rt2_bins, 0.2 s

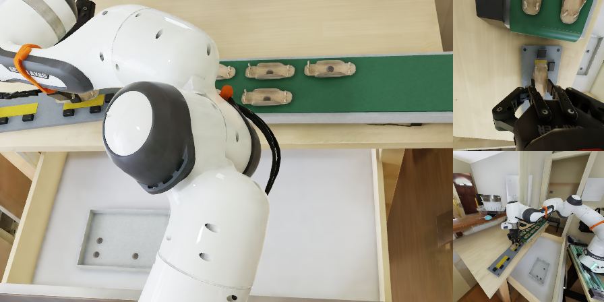R 674 158 47, 0 0 -100, -99 15 0, 33. Camera -48 -193 848, 52 6 -85, -17 -97 -17

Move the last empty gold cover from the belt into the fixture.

0 128 128 123 128 128 128 212
